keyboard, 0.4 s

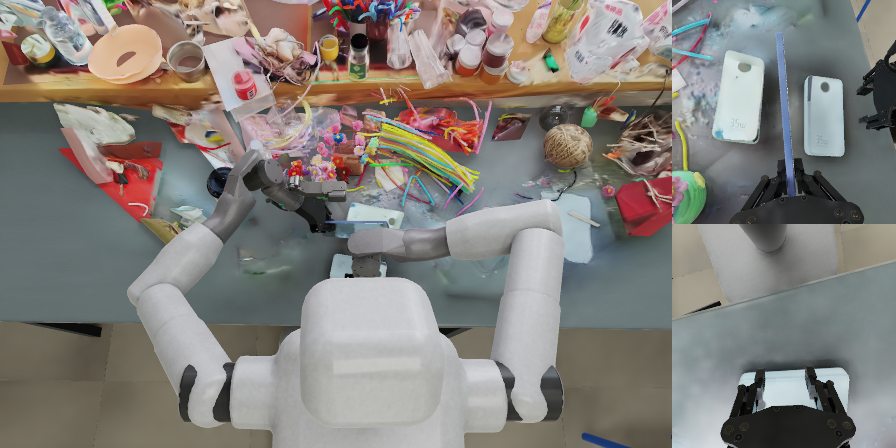R 68 1204 234, -2 100 -10, -98 0 22, 45. L -3 1147 387, 61 77 -19, -8 -18 -98, 9. Camera 1256, 1 95 32, 100 -1 0

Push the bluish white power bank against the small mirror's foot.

R> a5 s1 z5 L> d4 f2 w2 k2 e2 j1 x9
